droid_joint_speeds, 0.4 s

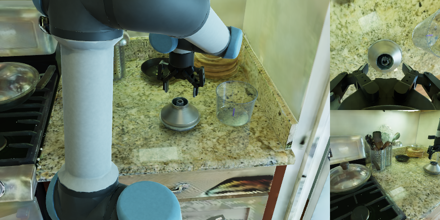R joints -206 -78 111 -124 -90 -6, 524 -104 124, 0 0 -100, -34 -94 0, 85. Camera -421 -6 763, 80 -4 -60, -5 -100 0

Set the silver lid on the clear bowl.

[0.00, 0.04, 0.03, -0.06, 0.00, 0.00, 0.00]
